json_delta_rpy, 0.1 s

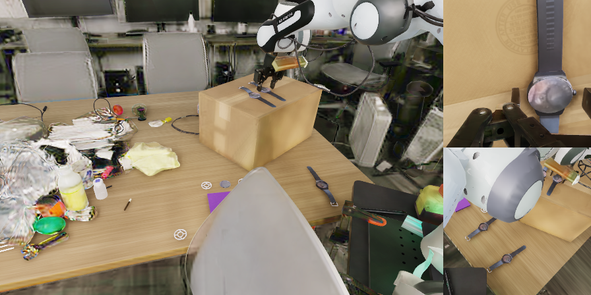R 616 -559 261, 21 -15 -97, 58 81 0, 60. Camera 309 544 700, 35 -76 -55, -90 -43 3

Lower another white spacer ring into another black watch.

{"arm": {"position": {"x": 0.1, "y": 0.1, "z": 4.4}}}
